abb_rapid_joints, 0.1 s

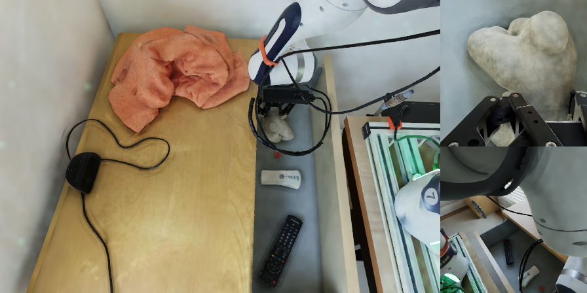R joints -51 56 -1 -111 27 152 12, 312 -372 -193, 1 30 -95, 100 1 1, 44. Camera 468 188 671, 3 -46 -89, -100 -5 0
MoveAbsJ [-50.8,56.3,-0.8,-111.1,26.7,152.1,11.9], vmax, fine, tool0;
g_MoveTo 43.9;

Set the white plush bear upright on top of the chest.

MoveAbsJ [-51.0,55.8,-0.7,-111.5,26.7,152.0,11.7], vmax, fine, tool0;
g_MoveTo 3.9;
